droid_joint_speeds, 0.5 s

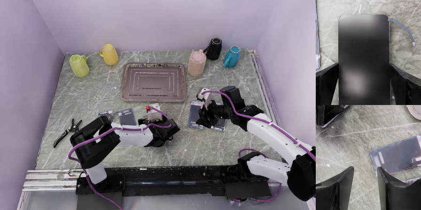R joints 22 61 37 -23 -30 -23, 226 -138 123, 37 68 -63, 85 -53 -7, 39. L joints -62 99 47 -18 -46 -61, 236 67 26, 75 11 -65, 14 -99 0, 78. Camera -187 61 965, 51 -2 -86, -7 -100 -2

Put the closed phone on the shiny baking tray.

[0.00, 0.00, 0.00, 0.00, 0.00, 0.00, 0.53, 0.21, 0.07, 0.37, 0.05, 0.21, 0.44, 0.57]
